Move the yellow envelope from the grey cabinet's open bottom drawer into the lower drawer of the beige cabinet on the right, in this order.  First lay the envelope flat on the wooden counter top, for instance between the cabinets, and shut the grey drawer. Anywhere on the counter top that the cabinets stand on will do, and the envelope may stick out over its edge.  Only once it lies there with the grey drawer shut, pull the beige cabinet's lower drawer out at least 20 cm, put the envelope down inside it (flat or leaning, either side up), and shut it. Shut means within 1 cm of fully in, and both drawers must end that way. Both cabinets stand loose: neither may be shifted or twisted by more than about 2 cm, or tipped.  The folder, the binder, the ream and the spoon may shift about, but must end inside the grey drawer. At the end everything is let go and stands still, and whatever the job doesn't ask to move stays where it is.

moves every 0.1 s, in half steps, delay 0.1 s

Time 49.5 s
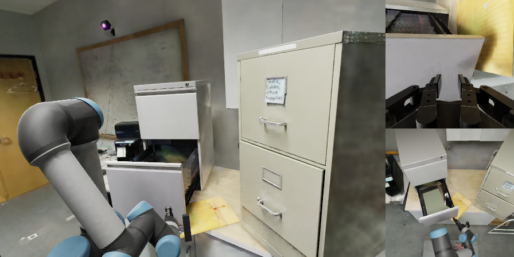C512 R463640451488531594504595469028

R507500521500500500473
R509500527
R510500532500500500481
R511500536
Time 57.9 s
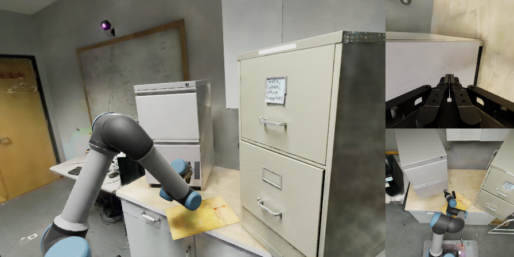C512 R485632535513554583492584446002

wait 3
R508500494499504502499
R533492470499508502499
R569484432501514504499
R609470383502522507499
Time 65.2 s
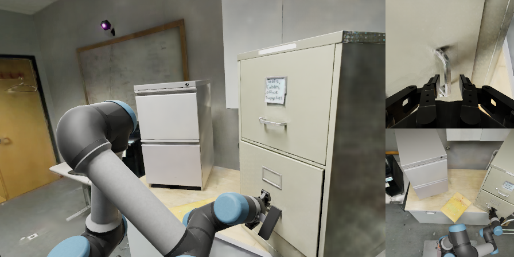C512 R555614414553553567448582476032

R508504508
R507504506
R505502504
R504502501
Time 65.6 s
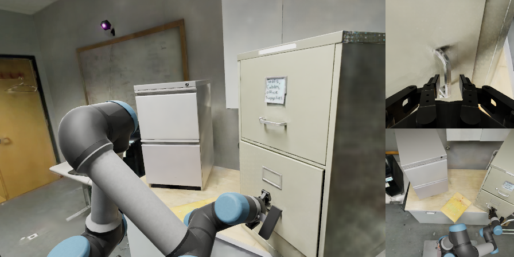C512 R556614415553553567448582476032

R504502501
R504502501
hold
hold
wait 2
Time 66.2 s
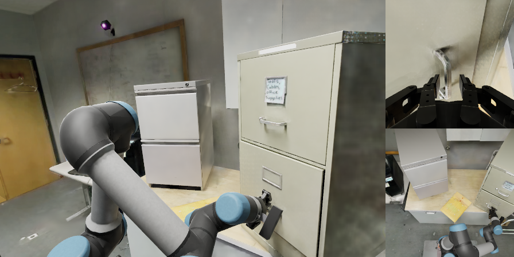C512 R556615415553553567448582476032

hold
R498500499500500500468
R498500499500500500468
R498500499500500500468
hold
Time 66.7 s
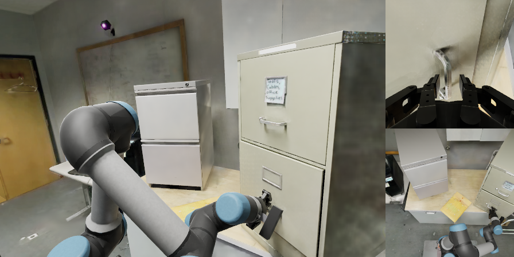C512 R556615415553553567448582476028

R498500499500500500476
R500498500499500502489
R500498500499500502489
R500498500499500502489
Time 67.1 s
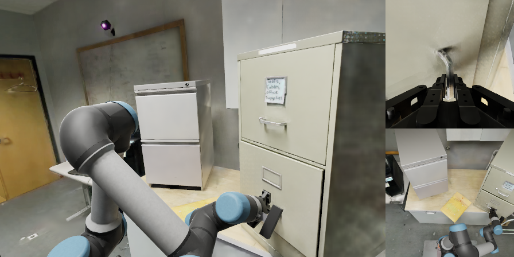C512 R557614415553553567449582476012

hold
hold
hold
hold
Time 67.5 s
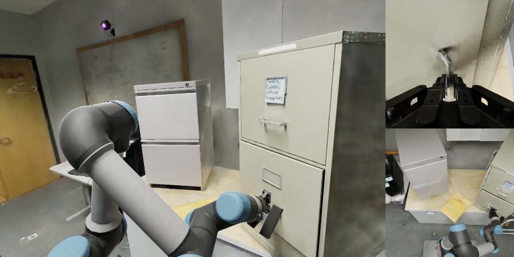C512 R557614415552553567448582476012

hold
hold
R489498495
R480498490
R469498485
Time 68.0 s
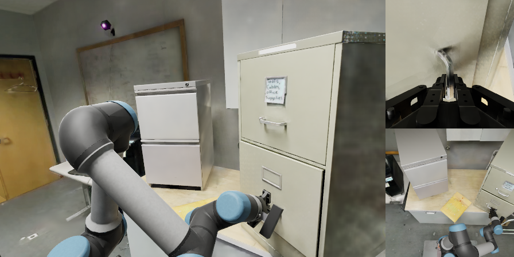C512 R556614415552553566448582476012

R462498481
R458498480
R456498480
R456498480
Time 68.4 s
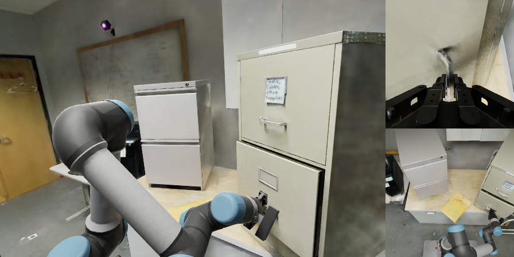C512 R552614413552554566448582475012

R456498480
R456498480
R456498480
R454498479
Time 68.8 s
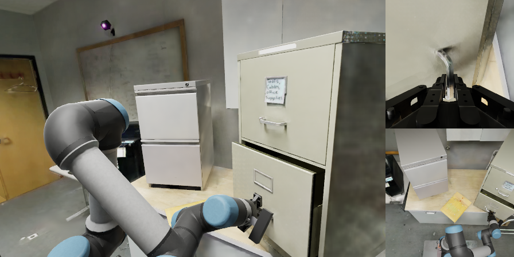C512 R547614411552554566448582475012

R454498479
R454498479
R456498480
R456498480
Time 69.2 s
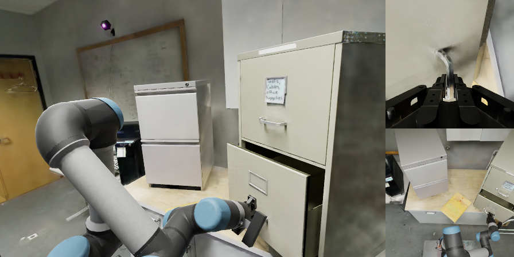C512 R542614408552554566448582475012

R456498480
R456498480
R456498480
R456498480
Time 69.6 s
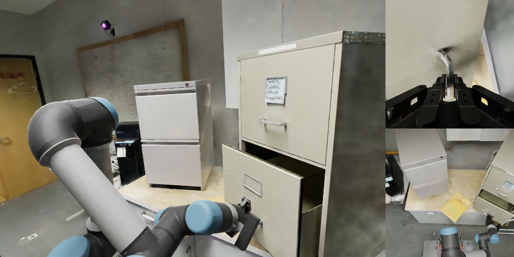C512 R537614406552554566448581475012

R456498480
R456498480
R456498480
R456498480
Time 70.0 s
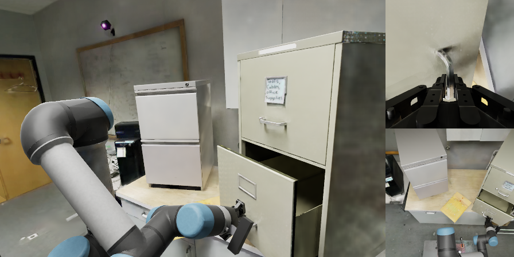C512 R531614403552554566448581475012

R456498480
R456498480
R456498480
R456498480
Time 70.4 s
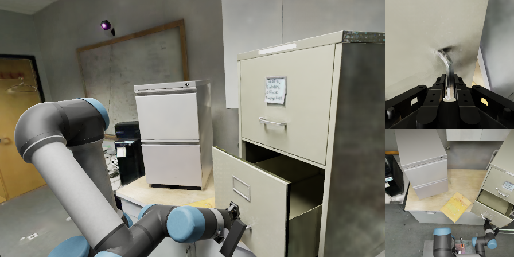C512 R526614401552554566448581475012

R456498480
R456498480
R456498480
R456498480
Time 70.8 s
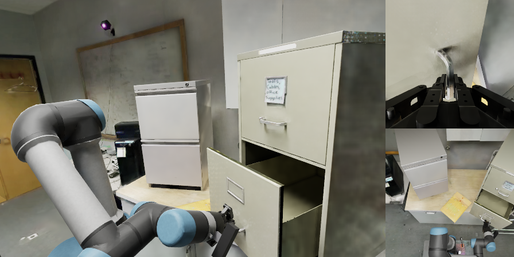C512 R521614398552554566448581475012

R456498480
R458498480
R458498480
R458498480
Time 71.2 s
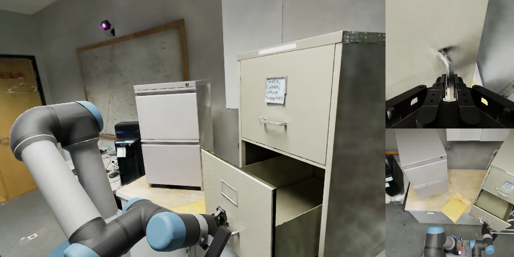C512 R515614396552554566448581475012

R458498480
R458498480
R458498480
R458498480
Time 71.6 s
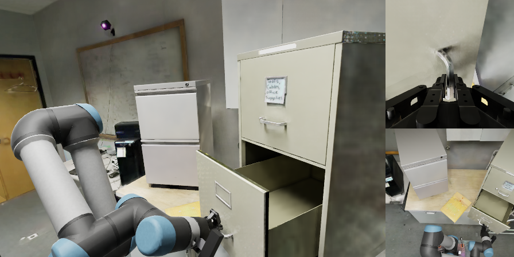C512 R510614393552554566448581475012

R458498480
R458498480
R458498480
R458498480
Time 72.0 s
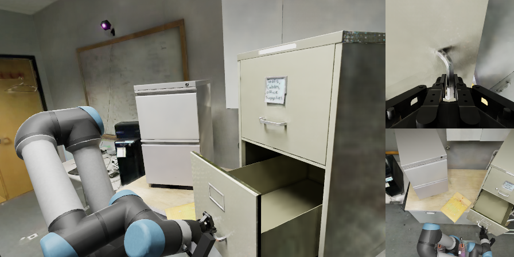C512 R505614391552554567448581475012

R460498481
R469498485
R470498488
R472498488
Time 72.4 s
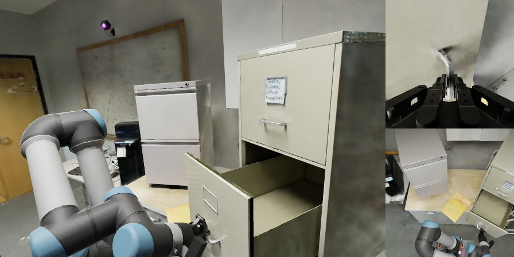C512 R500614388552554567448582475012

R474498489
R474498489
R476498489
R478498490
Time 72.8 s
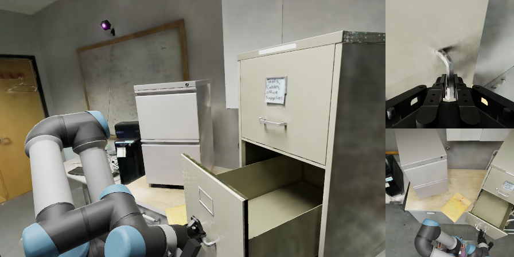C512 R497614387552553566448582475012

R480498490
R481498493
R483498493
R483498493
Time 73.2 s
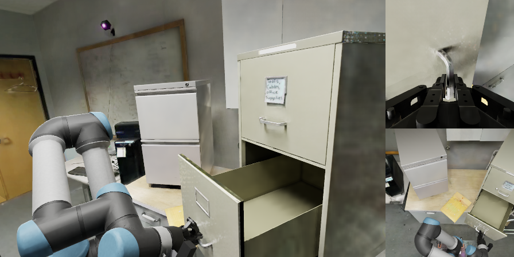C512 R494614386552553566448582475012

R485498494
R487498494
R489498495
R491498495
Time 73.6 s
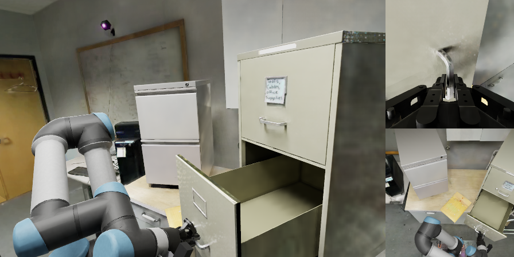C512 R492614385552553566448582475012

R490498497
R492498498
R492498498
R492498498
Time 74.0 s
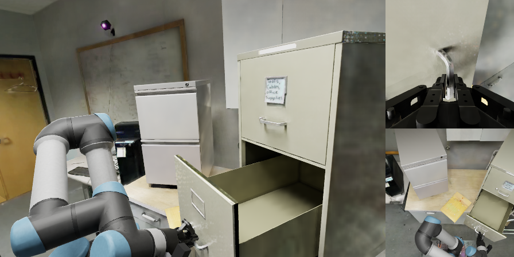C512 R491614384552553566448582475012

R492498498
R492498498
R492498498
R492498498
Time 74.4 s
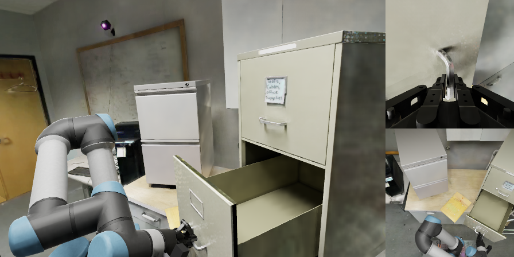C512 R490614384552553566448582475012

R492498498
R494498498
R494498498
R494498498
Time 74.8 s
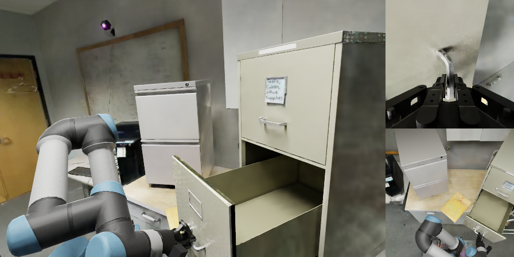C512 R489614383552553566448582475012

R496498499
hold
hold
hold
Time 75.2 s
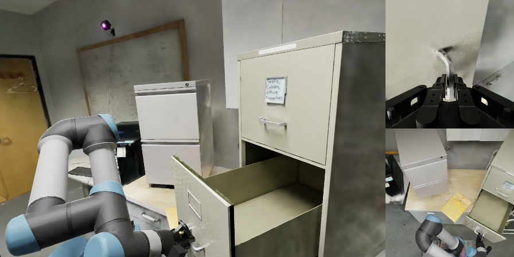C512 R489614383552553566448582475012

hold
R500498500500500500529
R500498500500500500529
R500498500500500500529
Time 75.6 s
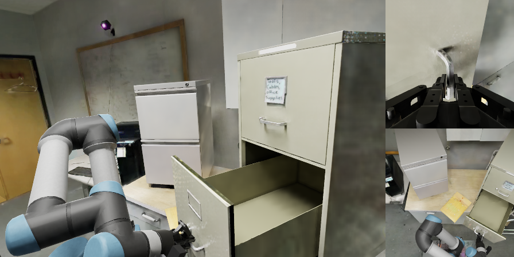C512 R489614383552553566448582475012

R500498500500500500529
R502498501500500500525
R502500501500500500510
hold
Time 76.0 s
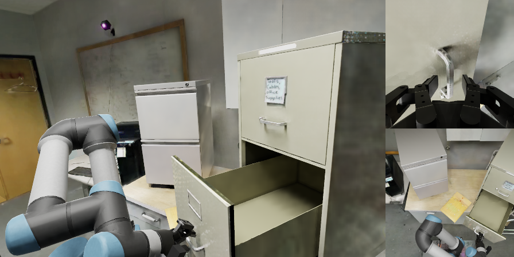C512 R488613383552553566448582475040

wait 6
R494494492
R488488484
R481482478
R476478473
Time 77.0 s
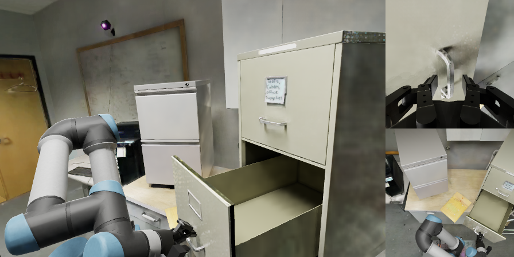C512 R488613382552553566448582475040

R473474472
R472470474498498501500
R470468481495494503500
R468464487493492504500
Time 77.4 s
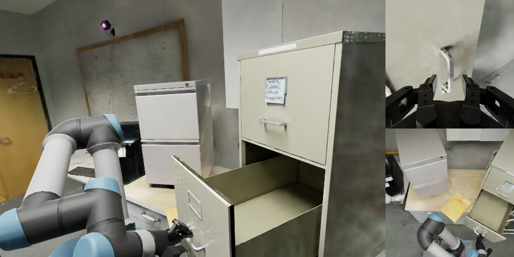C512 R486610379552553566448582475040

R470464496490490506500
R470462504490488508500
R472462511487486509500
R473462515487486511500
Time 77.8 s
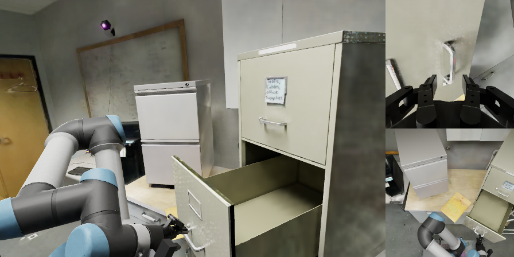C512 R482606378549557566447580471040

R472462519485484510500
R473462522485484510500
R473462522485484510500
R473462524485484510500
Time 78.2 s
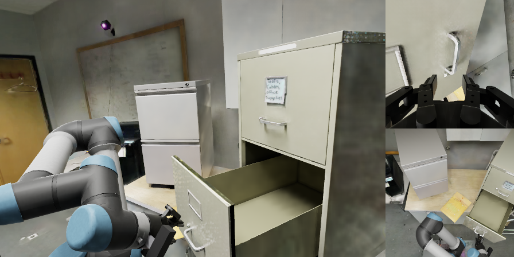C512 R479601380542562566446576463040

R473464524485484510500
R473464524485484510500
R473464522487484511500
R473462522486484513500
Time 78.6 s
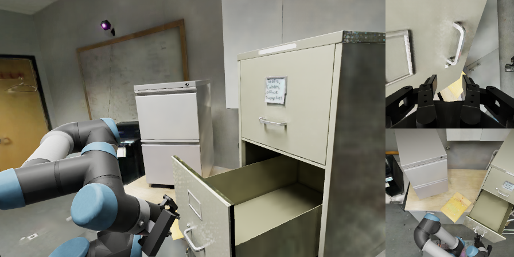C512 R477597383535568564446571455040

R471462521486482513500
R471462521484482512500
R471462521485482510500
R473462522485484510500
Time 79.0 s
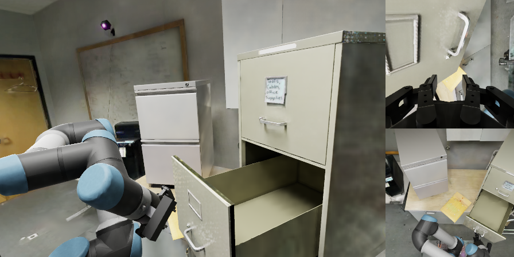C512 R474593385528573562446566447040

R473462524485484510500
R473462524485484510500
R473462524485484510500
R471464521485484510500
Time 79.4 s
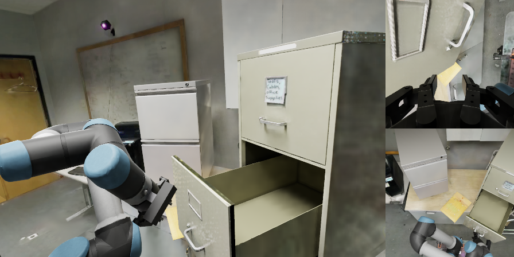C512 R471588388521578559447560440040

R477472516489488509500
R482480512492492506500
R490488508495494505500
R493494504
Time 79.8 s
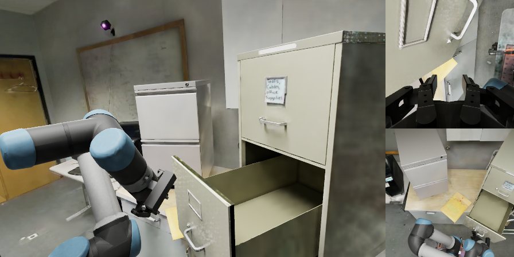C512 R468585390515581556449555434040

R495498503
R496498501
hold
hold
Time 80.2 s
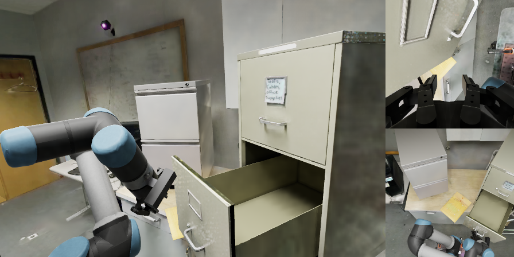C512 R468584390513582556449554433040

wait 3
R499504502500498500500
R492514508496490499500
R483528518490476499500
R470544527483458502500
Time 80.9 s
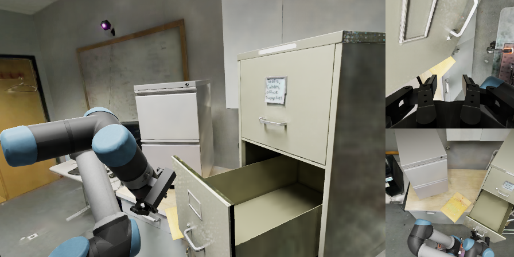C512 R467584390512582555450553432040

R457560536475440501500
R447576541467422499500
R441588542461408498500
R437596541455396496500
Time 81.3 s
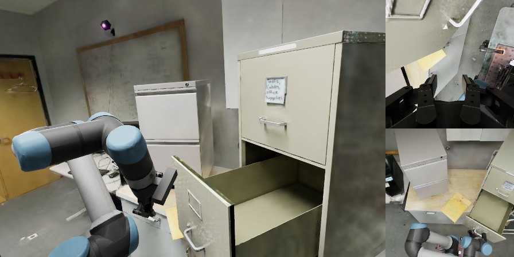C512 R463591394500587548467546418040

R436600538450386492500
R439600535447380489500
R443596532446376485500
R450590530445374481500
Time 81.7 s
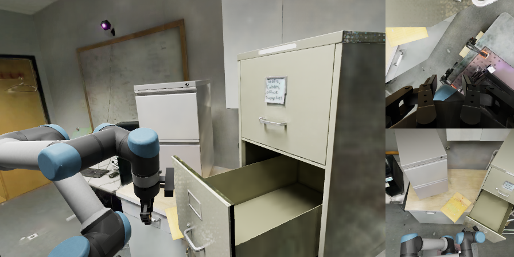C512 R455602399485595526509528404040

R459582528446374479500
R467572530447376475500
R474562532450382472500
R480550534454388471500
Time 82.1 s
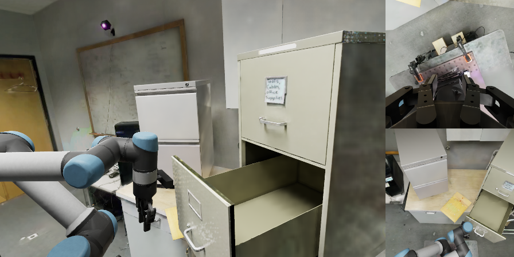C512 R449612402487599496559504419040

R484540535460398472500
R486532536466410474500
R487524534471424476500
R488518528479440480500
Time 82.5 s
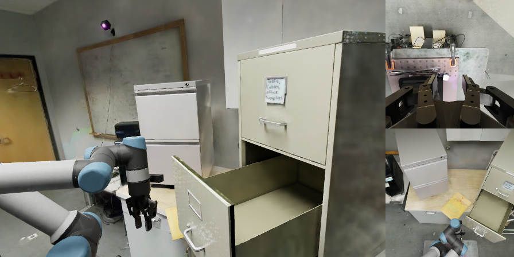C512 R447617406505597476587484453040

R490514522484456483500
R494508515491472489500
R495506509495484495500
R497504503497492497500
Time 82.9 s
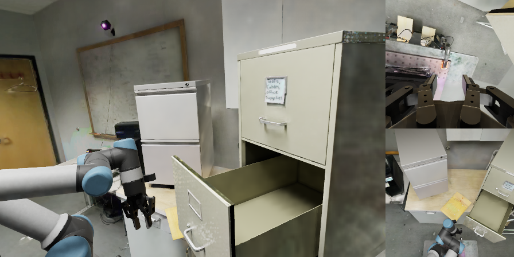C512 R446619409518594471593474473040

R498504501
hold
hold
hold
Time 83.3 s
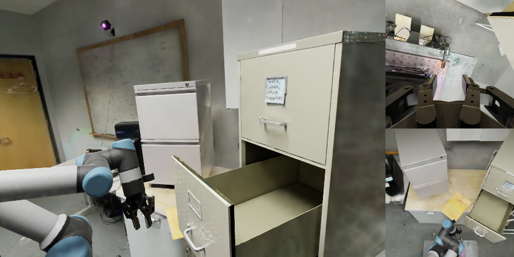C512 R446619410519594471593473476040

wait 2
R504500501
R511502505494502498500
R524506511489502495500
R540512521480502490500
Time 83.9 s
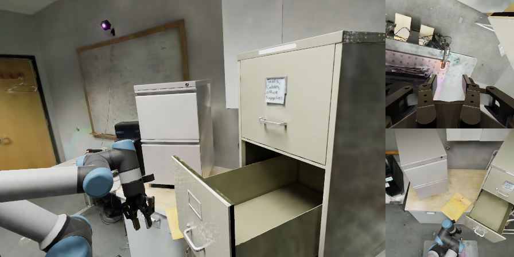C512 R446620410519593470593473476040

R554518536473502484500
R566528554467502476500
R574538577462500467500
R576550600460496456500
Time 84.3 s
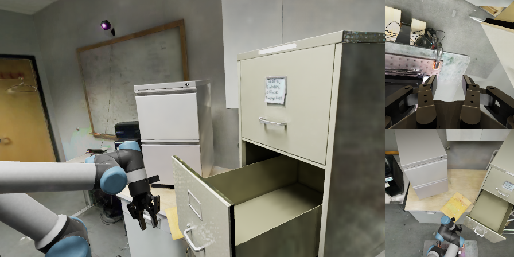C512 R452622413524589460591465478040

R569564625461492446500
R557578646463486438500
R539590666470480429500
R517602679477474425500
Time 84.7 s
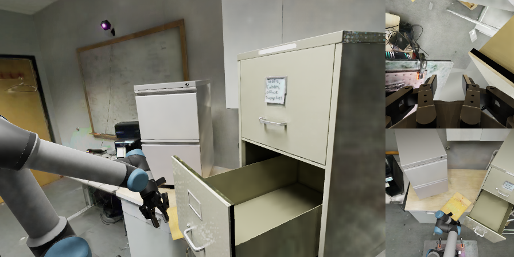C512 R460629426542574447583445488040

R491610682484468423500
R468614678492462425500
R448614666499460429500
R434610648504458435500
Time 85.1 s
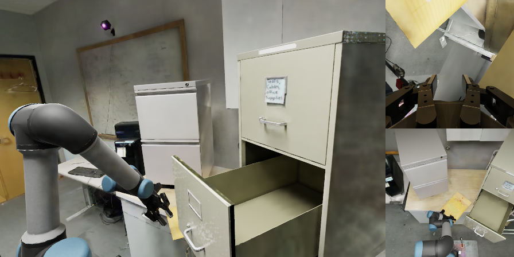C512 R461642447568552448562422503040

R430600626507460444500
R435584600508466455500
R447562572507474467500
R464540546506484479500
